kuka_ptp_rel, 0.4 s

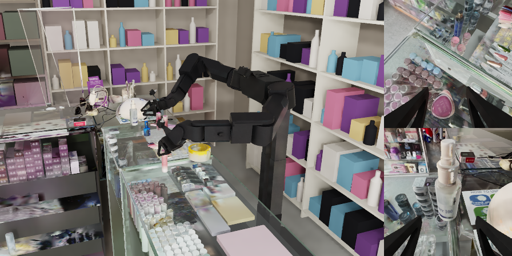R joints 77 118 -48 -106 -116 -39 -23, 532 -386 72, 95 -8 -31, -8 -100 0, 73. L joints 80 -46 -79 65 83 -37 -49, 592 244 90, 38 -54 -75, -81 -58 1, 50. Camera 987 1688 742, -32 -88 -34, -94 34 0

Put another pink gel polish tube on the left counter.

R: GRIP(72.3)
L: PTP_REL {A1 6.71, A2 0.08, A3 1.13, A4 7.28, A5 6.28, A6 8.89, A7 -8.60}
L: GRIP(52.3)
